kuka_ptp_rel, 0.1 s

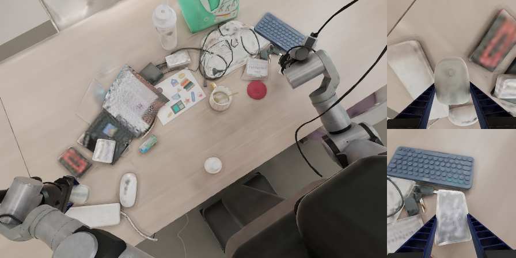R joints -17 -25 -7 -101 3 90 -34, 393 -460 70, 32 -50 -81, -84 -54 0, 57. L joints -67 50 83 0 -49 72 80, 408 537 73, 4 6 -100, 73 -68 -1, 67. Camera 248 114 928, 15 -10 -98, -53 -85 0

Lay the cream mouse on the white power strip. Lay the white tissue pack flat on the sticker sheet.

R: GRIP(48.6)
L: PTP_REL {A1 0.08, A2 -0.69, A3 -0.07, A4 -1.52, A5 -0.10, A6 0.54, A7 0.57}
L: GRIP(56.2)
